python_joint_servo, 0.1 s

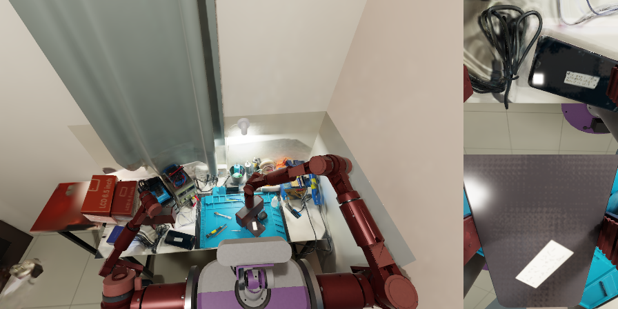R joints 15 100 121 77 -43 46 16, 393 -56 60, -7 -6 -100, 64 -77 0, 75. L joints 50 62 -59 -114 -54 129 -51, 378 407 108, 0 1 -100, 2 -100 -1, 92. Camera -100 40 1159, 68 -1 -74, -5 -100 -3
right.servo_j([0.270, 1.754, 2.121, 1.338, -0.755, 0.797, 0.275])
right.gripper.move(0.075)
left.servo_j([0.866, 1.087, -1.030, -1.992, -0.937, 2.243, -0.891])
left.gripper.move(0.092)

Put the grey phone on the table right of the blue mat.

right.servo_j([0.297, 1.744, 2.138, 1.348, -0.754, 0.818, 0.276])
right.gripper.move(0.056)
